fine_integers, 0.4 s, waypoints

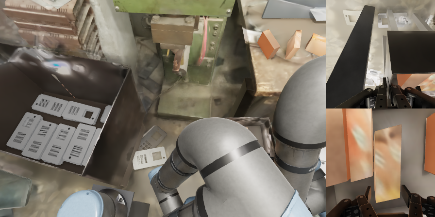R 254 -283 -138, 1 5 -100, 99 12 1, 63. L 94 -191 -98, 11 -64 -76, 99 17 0, 6. Camera 60 57 762, 45 14 -88, 18 -98 -7
25449,-28303,-13763,-20688,-23281,-601,6287,9382,-19121,-9818,16385,19406,-6036,566

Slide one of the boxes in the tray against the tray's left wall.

25990,-32141,-13531,-20708,-23255,-569,6254,9375,-19117,-9811,16384,19408,-6033,0
